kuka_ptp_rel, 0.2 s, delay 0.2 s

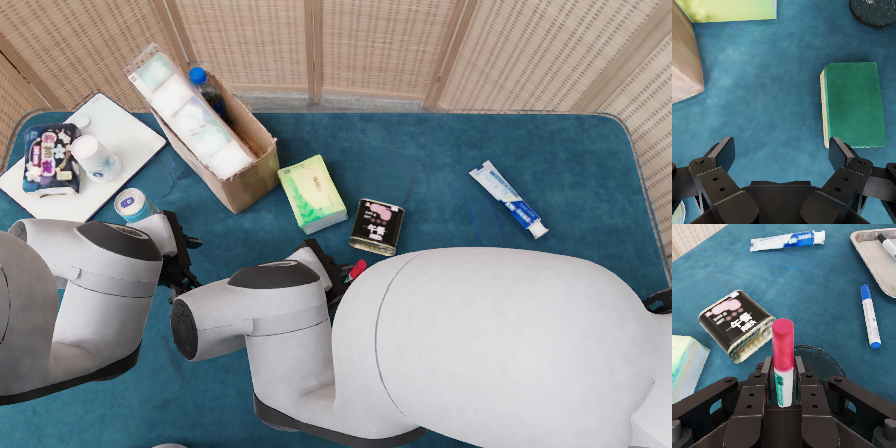R joints -6 13 57 -143 -60 114 108, 348 -36 124, 39 -58 -71, -84 -55 -1, 18. L joints -22 0 23 -161 -76 154 92, 368 225 76, 20 -42 -88, -90 -43 0, 83. Camera 161 -7 865, 36 -1 -93, 4 -100 2

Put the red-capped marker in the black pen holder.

R: PTP_REL {A1 0.25, A2 -0.13, A3 -0.22, A4 0.01, A5 0.17, A6 -0.03, A7 -0.25}
R: GRIP(31.2)
L: GRIP(83.6)
